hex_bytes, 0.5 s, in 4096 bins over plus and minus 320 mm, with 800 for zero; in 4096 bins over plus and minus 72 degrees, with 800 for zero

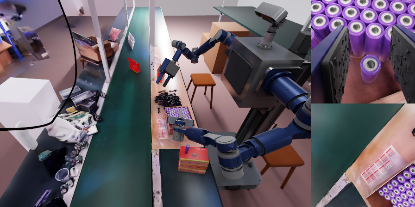R 43 648 955, -49 75 -45, 56 66 50, 85. L 170 785 712, 16 71 69, 97 0 -23, 27. Camera 887, 0 66 75, 100 0 0

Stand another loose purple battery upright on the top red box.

8008008008008008000007D380B83A800800800B28
